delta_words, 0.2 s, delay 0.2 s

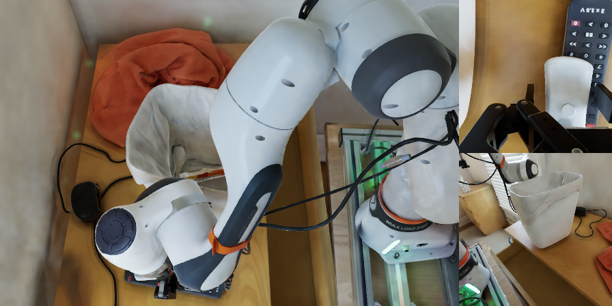R -106 981 293, 18 98 13, -9 15 -98, 67. Camera 1022, 0 86 51, 100 0 0

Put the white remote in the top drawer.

R right 1 down 1 tipaway 1 close 40
